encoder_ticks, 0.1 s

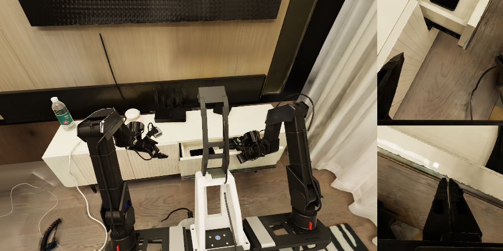R joints 16 103 -24 -49 -2 -11, 329 -225 260, 49 21 -85, 41 -91 1, 0. L joints -13 86 -38 -18 -27 46, 338 200 371, 37 -62 -69, -87 -50 -1, 100. Camera -294 131 1066, 75 -8 -65, -11 -99 0
2235,3217,1779,1494,2021,1921,0,1901,3026,1620,1846,1736,2571,100

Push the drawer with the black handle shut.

2236,3249,1694,1503,2011,1944,0,1901,3026,1620,1846,1736,2571,101
